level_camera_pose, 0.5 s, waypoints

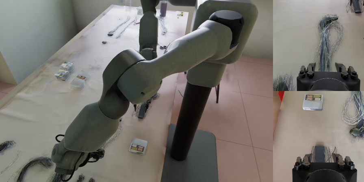R 35 793 732, -9 90 -42, -98 0 21, 59. L -172 792 475, 12 81 57, 98 -1 -20, 58. Camera 824, 1 66 75, 100 -1 0
R509698433491590458402500521059 L457698369512581557598499480058

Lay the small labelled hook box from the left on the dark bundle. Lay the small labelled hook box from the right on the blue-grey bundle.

R511680451490590458403500524080 L463680370511585551597501477079
